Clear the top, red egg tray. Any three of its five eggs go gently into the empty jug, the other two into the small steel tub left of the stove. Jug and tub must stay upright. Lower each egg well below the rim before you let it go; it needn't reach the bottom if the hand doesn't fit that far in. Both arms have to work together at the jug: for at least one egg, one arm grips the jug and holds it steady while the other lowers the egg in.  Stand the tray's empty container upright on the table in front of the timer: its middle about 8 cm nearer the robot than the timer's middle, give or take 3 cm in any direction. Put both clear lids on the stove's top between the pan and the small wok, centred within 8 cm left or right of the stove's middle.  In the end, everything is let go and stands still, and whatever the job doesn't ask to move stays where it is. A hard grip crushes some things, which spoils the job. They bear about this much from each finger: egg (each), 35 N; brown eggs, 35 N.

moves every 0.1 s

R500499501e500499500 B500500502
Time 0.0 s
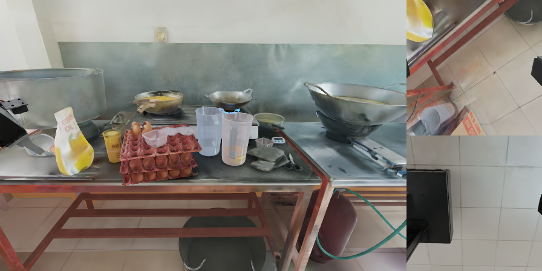C524 R607575304499600504600501503082e672558298 L402551349501582557579534450082e362566322 E500524

R498495505501500501500e499498501
R496489511503499503500e498497502
R495483516505498505500e498495502
R495477521506499506500e497492503
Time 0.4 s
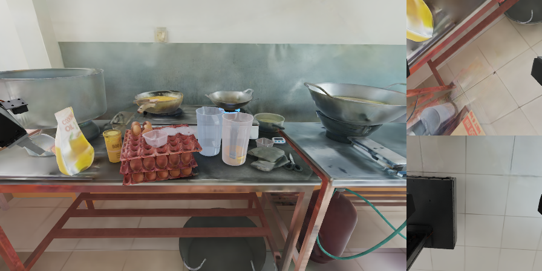C524 R605569310494599510600506504082e671556299 L402551349501582557579534450082e362566322 E500524

R494471526508499506500e495489504
R494465529510498507500e494487505
R496458532510497508500e493485505
R498452534511497508500e492483505
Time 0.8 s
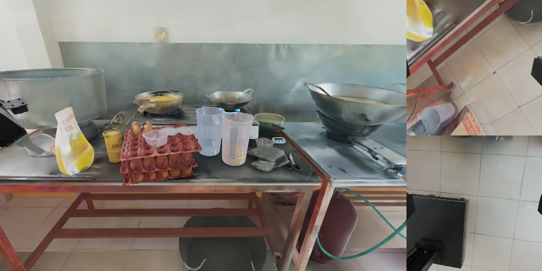C524 R603552324482595525598516510082e669550301 L402551349501582557579534450082e362566322 E500524

R500447534513498508500e491481505
R503442534513498508500e491479504
R507439533513498507500e490477504
R511436532514498507500e489476503
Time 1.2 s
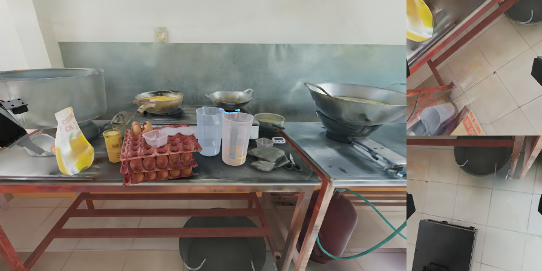C524 R606525339471585544596524517082e664541303 L402551349501582557579534450082e362566322 E500524

R516435530514498507500e489476502
R520436527513498506500e488474501
R523438525512498505500e487473500
R527442522511499504500e487472499
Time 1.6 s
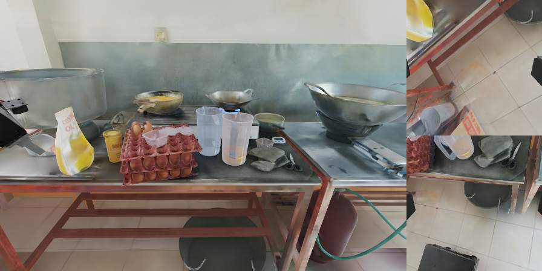C524 R616497351463572559593527525082e659530303 L402551349501582557579534450082e362566322 E500524

R529446520509499503500e486471497
R529452517508498501500e486470495
R530459515507498500500e486471494
R529467513505497500500e485471493
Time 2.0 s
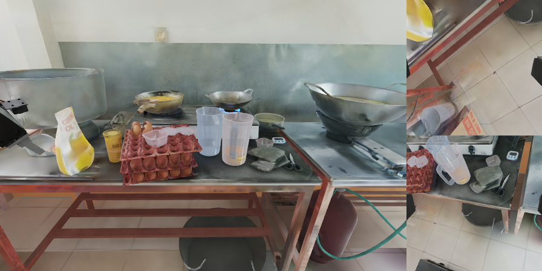C524 R629478359461564566592524531082e653517300 L402551349501582557579534450082e362566322 E500524

R525474511503495498500e485471491
R522482510501495497500e484471489
R518489507500494496500e485473489
R513496505499492494500e485474487
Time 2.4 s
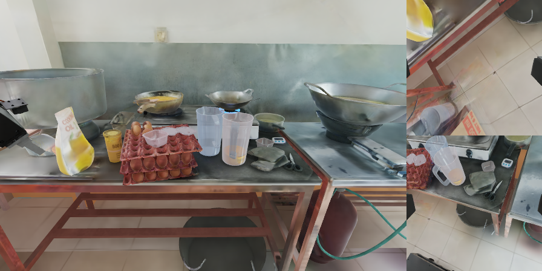C524 R639471363459565564590518540082e646505296 L402551349501582557579534450082e362566322 E500524

R508502503498491493500e485474486
R504506501496490493500e485475485
R500510499495489492500e485475483
R497514495495488491500e485479485
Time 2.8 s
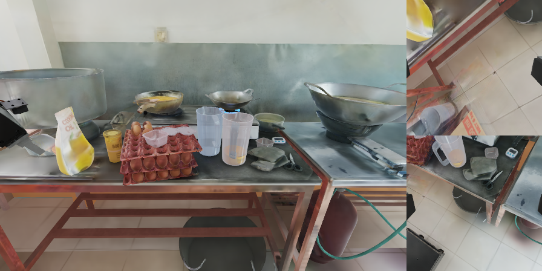C524 R641474363458574553584509554082e640494289 L402551349501582557579534450082e362566322 E500524

R494517493495487490500e486481485
R492518491494487490500e486482484
R488518489495485490500e487483484
R488518487494485490500e487485486
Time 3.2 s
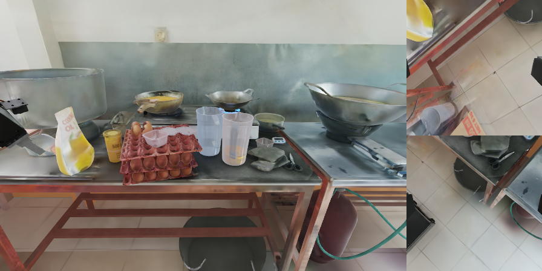C524 R638482359461583540573502568082e635486282 L402551349501582557579534450082e362566322 E500524

R489518486494486491500e488487487
R492519487494488491500e491486482
R490516486495487492500e492488483
R492514486496489492500e493490485
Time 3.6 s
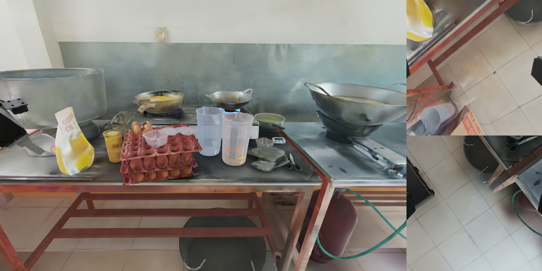C524 R634490352468592523556499583082e630481276 L402551349501582557579534450082e362566322 E500524

R493512487496490493500e494491487
R494510488496491495500e494494493
R496509491497493496500e495495494
R498506494498495497500e497497495
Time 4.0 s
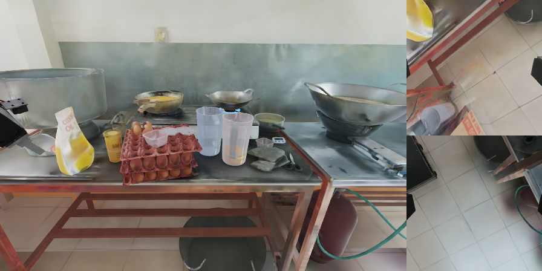C524 R631494348473595515545499589082e628478272 L402551349501582557579534450082e362566322 E500524

R499504497499498498500e499499498
R500502500e499500499
hold
hold
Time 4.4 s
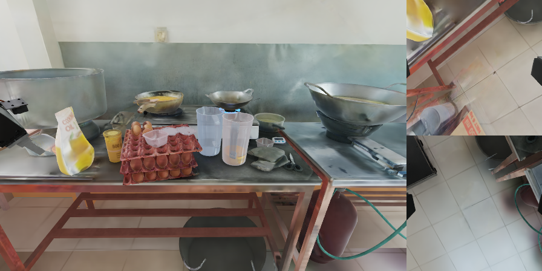C524 R631495347474595514544499590082e627477271 L402551349501582557579534450082e361566321 E500524

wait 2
L499501500e497502499
L496505501499502497500e490507495
L491509501499504494500e479515489
L486512499499506491500e469521481
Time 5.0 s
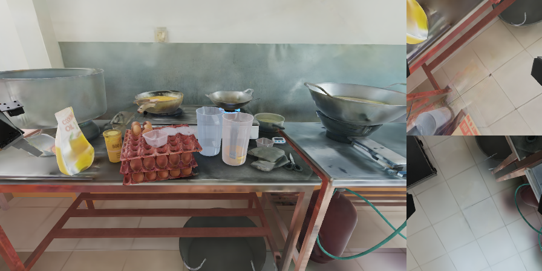C524 R631495347474595514544499590082e627477271 L400553349509582556579529445082e355570318 E500524

L481514497499507489500e461526473
L477514493500506487500e455529465
L474511488502506486500e451529455
L472506483503507486500e448528444
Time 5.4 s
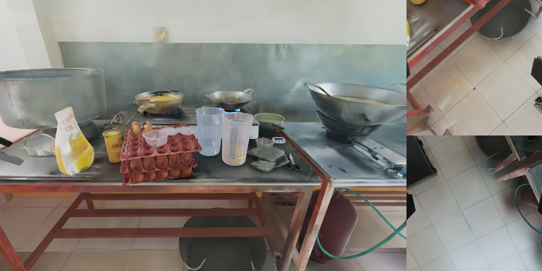C524 R631495347474595514544499590082e627477271 L393557347529578555576516437082e339581305 E500524

L471500477505506486500e448523434
L471492470508505487500e450518425
L473484465510504489500e454509417
L478475460511503491500e459498411
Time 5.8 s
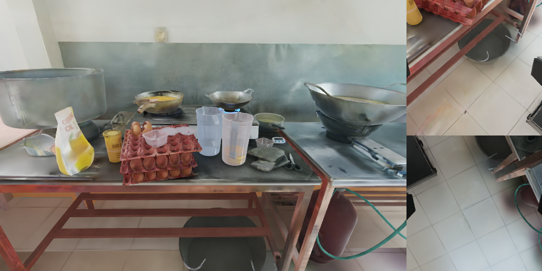C524 R631495347474595514544499590082e627477271 L381551332551561561571509430082e316587268 E500524

L486468457511503494500e467486409
L495462456512502496500e475474409
L506457457512502498500e484464411
L517457460511504501500e493454418
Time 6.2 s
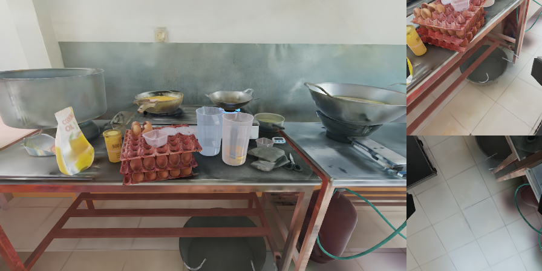C524 R631495347474595514544499590082e627477271 L383533313559545567567519428082e307575231 E500524

L527457464511504503500e501448429
L537461469509504504500e508443437
L543467475507505505500e514441447
L547473481506505505500e518442457
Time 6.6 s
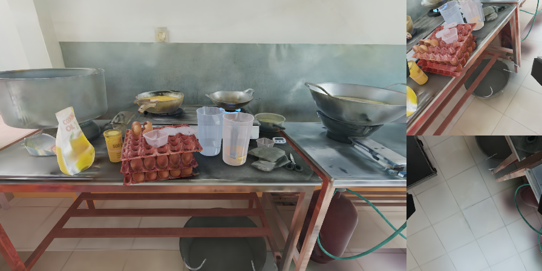C524 R631495347474595514544499590082e627477271 L398517301563538568561531427082e309555207 E500525

L547479486505504505500e520447467
L543485490503504505500e520453476
L536491493502504504500e518461483
L527495496501503502500e514473489
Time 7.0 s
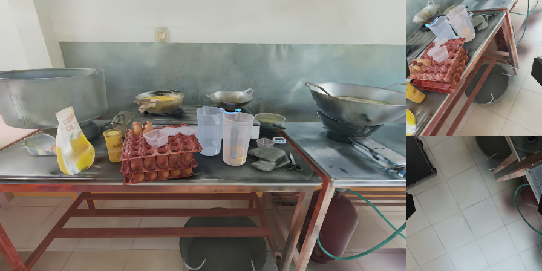C524 R631495347474595514544499590082e627477271 L416509296565538566553539425082e317535196 E500525

L516498498e508484494
L505500500e503493498
hold
hold
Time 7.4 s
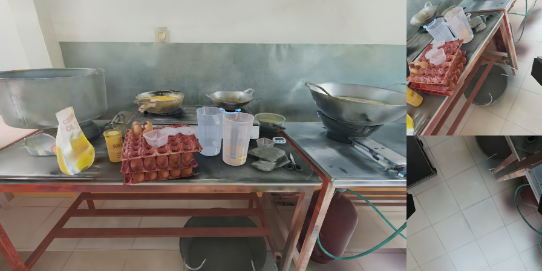C524 R631495347474595514544499590082e627477271 L420509296565538565552539424082e319531194 E500525

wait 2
B505500501
B510500503
B515501503
B518501504
B519501504
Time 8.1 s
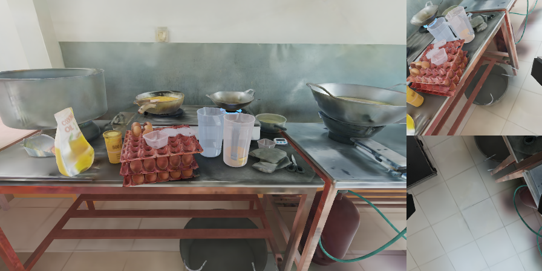C524 R632494346474595514544499590082e627477270 L421509297566538565552539424082e319530196 E500525

B519501505
B519502505
B519502505
B519502504
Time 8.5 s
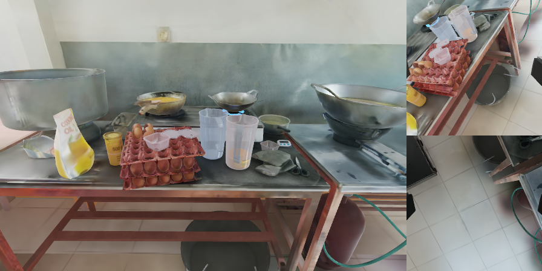C524 R630492348474595514544499590082e626474272 L419506297566538565552539424082e318528196 E500525

B519502504
B519502504
B519502505
B519502505
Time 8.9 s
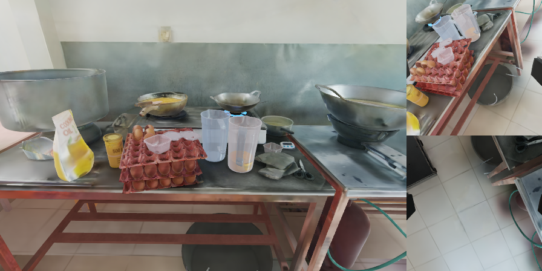C524 R630494346474595514544499590082e626477270 L419508296566538565552539424082e317530195 E500525

B519502505
B519502505
B519502505
B519502504
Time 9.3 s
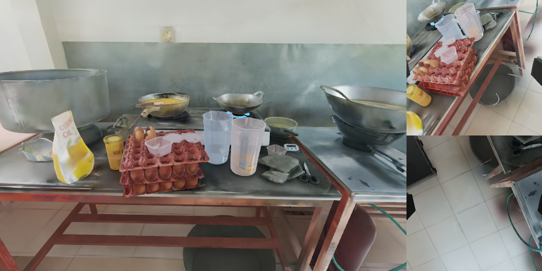C524 R631495348474595514544499590082e627478271 L420510297566538565552539424082e318532196 E500525

B519502504
B519502504
B519503505
B519503505
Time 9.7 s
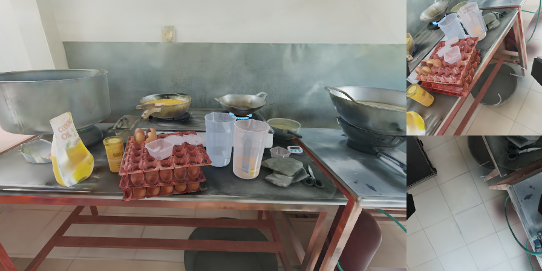C524 R630497346474595515546499589082e624480270 L418511300567538564551539423082e315533201 E500525

B519503505
B519502505
B519502504
B519502504
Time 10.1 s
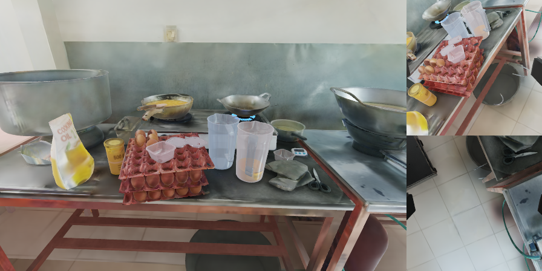C524 R630495348474595514544499590082e625477272 L419509297566538565552539424082e317531196 E500525

B519502505
B519502505
B519502505
B519502505
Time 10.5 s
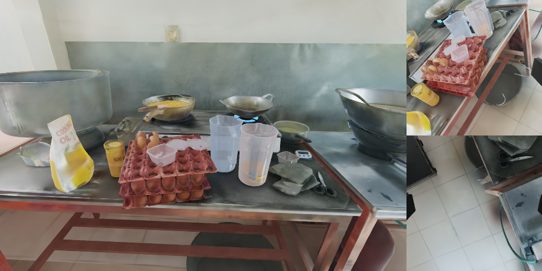C524 R631494350474595514543499590082e627477273 L420508298565538565552539425082e319530196 E500525

B519502504
B519502504
B519502505
B519502505
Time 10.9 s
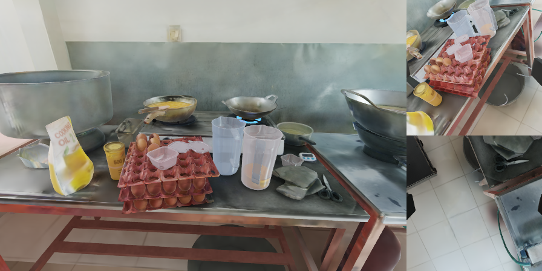C525 R631494347474595514544499590082e627477271 L420509298566538565552539424082e318530197 E500525

B519502505
B519502505
B519502504
B519502504
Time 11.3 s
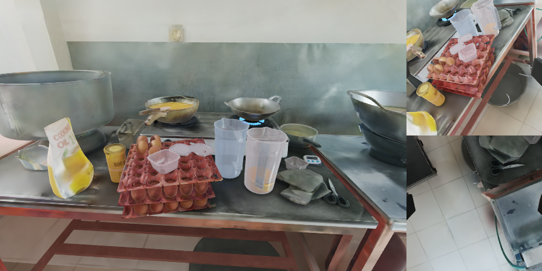C525 R628495344474595514544499590082e624478268 L418510294566538565552539424082e316531192 E500525

B519502504
B519502505
B520502505
B520503505
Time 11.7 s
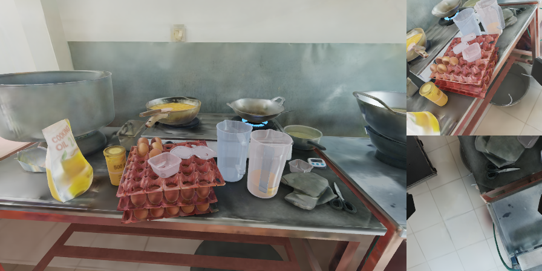C524 R629500349474595514544499590082e625482273 L419514298565538565552539424082e318536196 E500525

B520503505
B519503505
B519502504
B519502504
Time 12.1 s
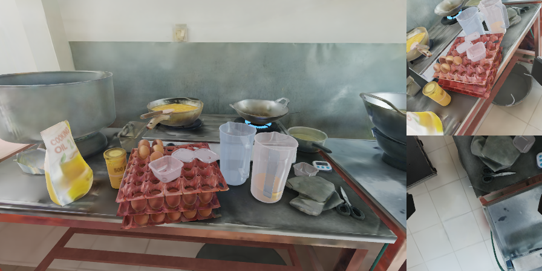C524 R631495347474595514544499590082e627478271 L420510297566538565552539424082e318532196 E500525

B519502504
B519502505
B519502505
B519502505
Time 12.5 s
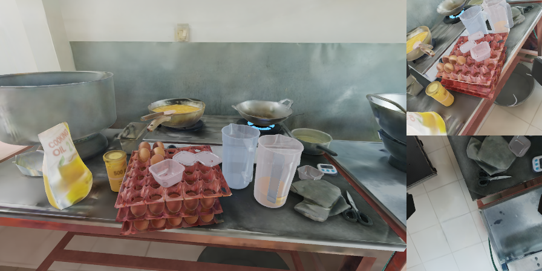C525 R630496346474595514545499589082e625479269 L419511297566538564551539424082e316532197 E500525

B519502505
B519502504
B519502504
B519502505
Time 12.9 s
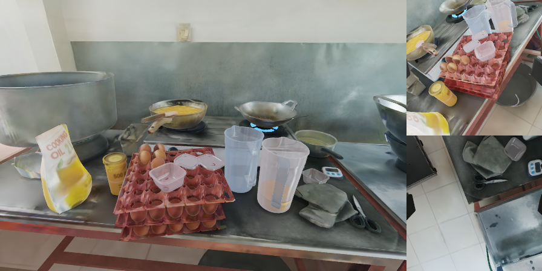C524 R631495349474595514544499590082e627477273 L420509297565538565552539424082e319531196 E500525

B519502505
B519502505
B519502504
B519502504
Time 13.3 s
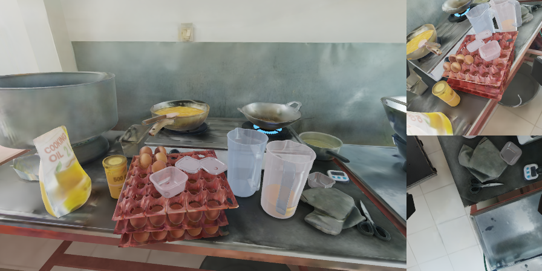C524 R633492347474595514544499590082e629474271 L422506296565538565552539424082e321528194 E500525

B519502505
B520502505
B520502505
B520502505
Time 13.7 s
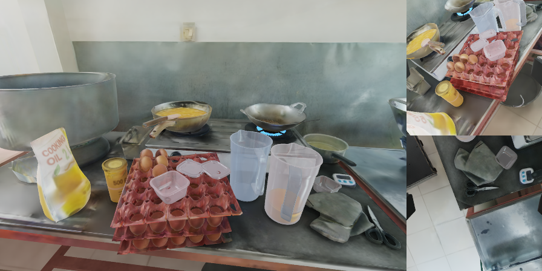C524 R628494346474595514545499590082e623476270 L417508297566538565552539424082e315530196 E500525

B519502504
B519502504
B519502504
B519502505
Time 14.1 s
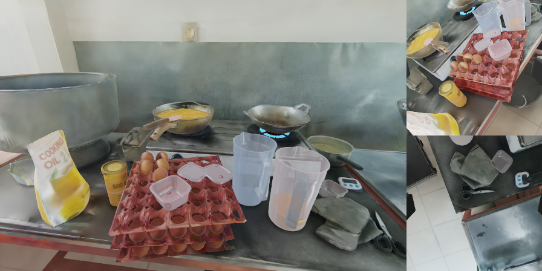C524 R632495347474595514544499590082e627477270 L421509296566538565552539424082e319531195 E500525

B519502505
B519502505
B519502505
B519502505
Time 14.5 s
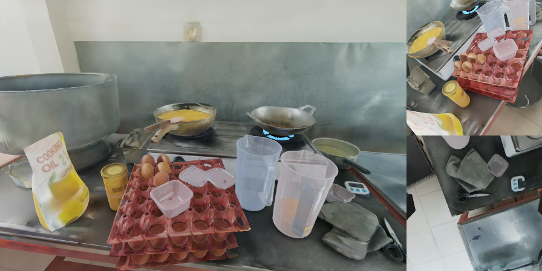C523 R630493347474595514545499589082e625475270 L419507298566538564551539424082e316529199 E500525

B519502504
B519502504
B519502504
B520502505
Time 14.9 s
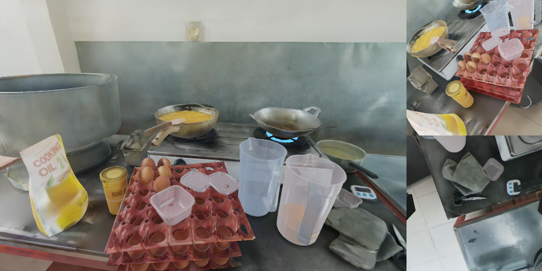C524 R634498349474595514544499590082e630480272 L423512298566538565552539424082e321534197 E500524

B520502505
B520502505
B519502505
B519503504
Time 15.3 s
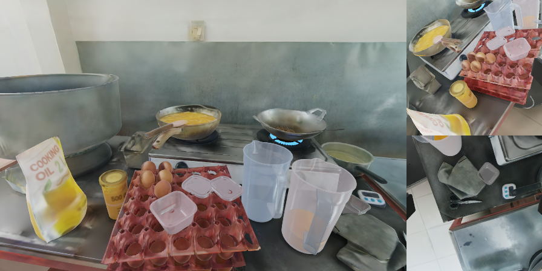C524 R630495350473595514543499590082e627478273 L420509296565538566553539425082e320531194 E500524

B519503504
B519502505
B519502505
B519502505
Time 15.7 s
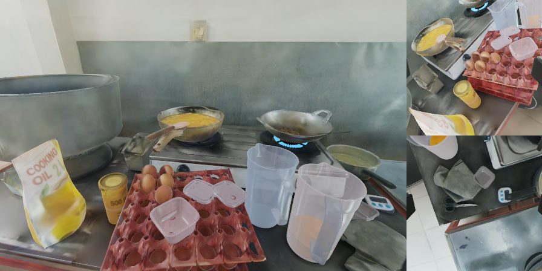C524 R630494347474595514544499590082e626477271 L420509297566538565552539424082e318531196 E500524

B519502505
B519502504
B519502504
B520502504
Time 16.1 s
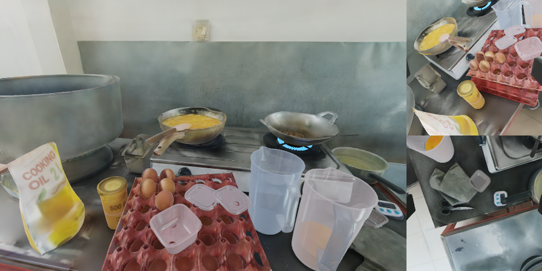C524 R630494346474595514545499589082e625477270 L419508297566538564551539424082e316530197 E500524

B520502505
B520502505
B519502505
B519502505
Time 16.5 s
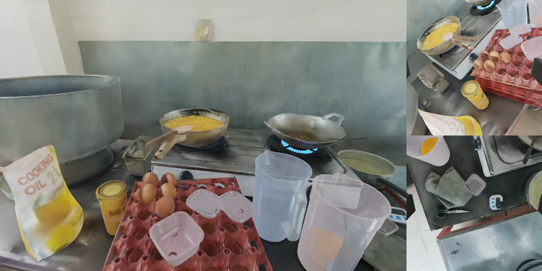C524 R628499348474595514544499590082e623482272 L417514298566538565552539424082e315535197 E500524

B519502505
B519502504
B519502504
B519502504
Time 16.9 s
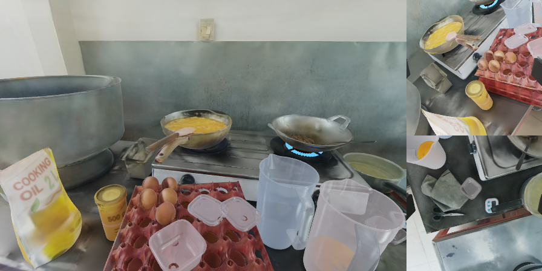C524 R630494349474595514543499590082e626477273 L420508297565538565552539425082e319530196 E500524

B519502505
B519502505
B519502505
B519502505
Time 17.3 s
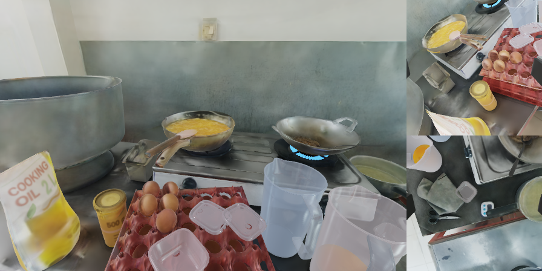C524 R627495343474595514545499589082e623478267 L416510294566538565551539424082e314532193 E500524

B520502505
B520502504
B520502504
B519502504
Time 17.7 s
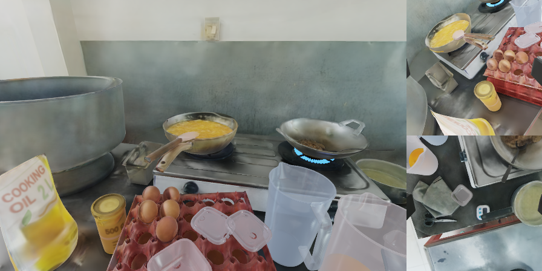C524 R630496347474595514544499590082e626479270 L419511296566538565552539424082e318532194 E500524

B514502503
B509502502
hold
hold
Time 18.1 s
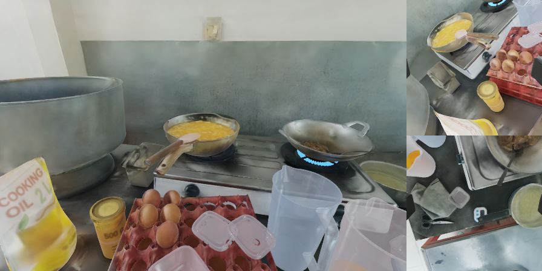C524 R631494347474595514544499590082e627477271 L420508296566538565552539424082e319530195 E499526

hold
hold
hold
E410588
E410588
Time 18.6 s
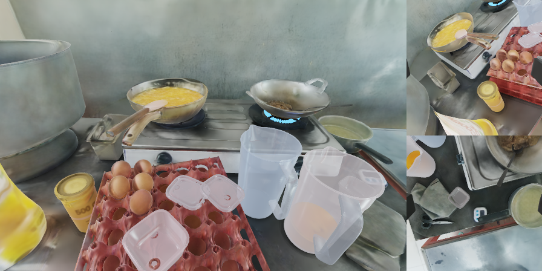C534 R612490366472595510530499596082e620473290 L412505284555538574563539433082e327527168 E490535

E457541
E492507
hold
hold
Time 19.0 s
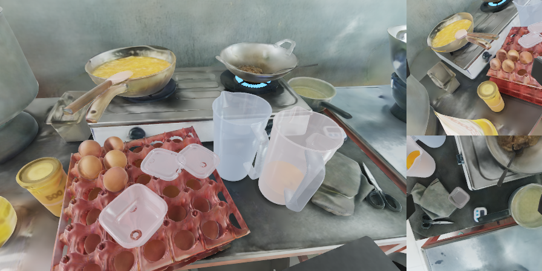C541 R589487380471595505515499599082e608470305 L403502268543538582573539444082e337523141 E482542

R494503495499501500460 L503507505498502501468
R488506490499501499460 L506514510496504501468
R477510481498502498470 L511527520491506501492
R468513473497504498480 L515538528487509502500e502461525
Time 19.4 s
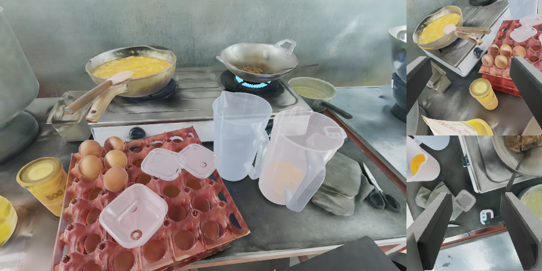C541 R581492375473596504518501598029e607466297 L407510274548546574567535435052e337516147 E482542

R461516466497504498494 L517547534485511503500
R456519463497504498500 L519551537483511503500
R455520462497504497500 L520553538482512502500
R455519462497505497500 L520553538482512502500
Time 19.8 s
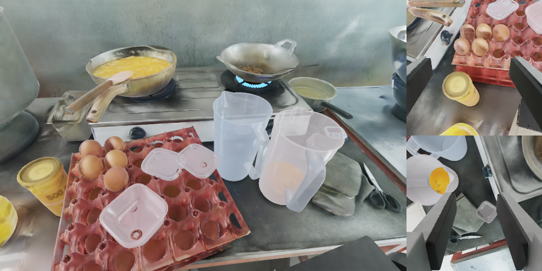C541 R565499362476597501525505597026e602460281 L415528287556562555554523419052e337497166 E482542

R455519462496505497500 L521553537483511502500
R456519463496504497500 L522553536483511503500
R456520464497505497500 L524551530487509502500e514476577
R455521463497505497500 L527551527490507501500
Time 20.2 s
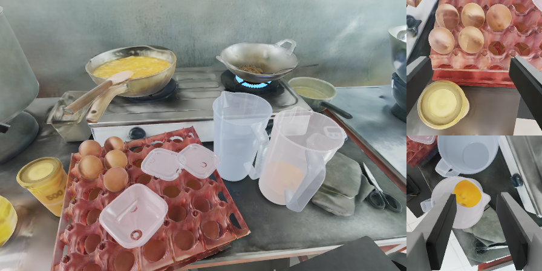C541 R545507346479598498533509594026e591458268 L425549303561573531539505408051e341484200 E482542

R455521463497504497500 L525543518493504501500
R455520464497505496500 L523534512497502501500
R456520464497505496500 L516523507
R456521464497505497500 L511515504
